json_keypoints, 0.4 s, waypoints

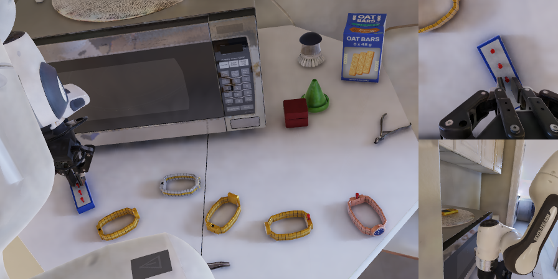R 482 315 34, 0 0 -100, -14 99 0, 18. Camera -101 -184 691, 71 23 -66, 17 -97 -15
{"arm": {"points": [482.3, 315.6, 153.5, 484.9, 296.6, 33.6, 479.7, 334.3, 33.5]}}

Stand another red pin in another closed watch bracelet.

{"arm": {"points": [482.8, 315.7, 153.6, 484.2, 305.9, 33.6, 481.4, 325.7, 33.6]}}
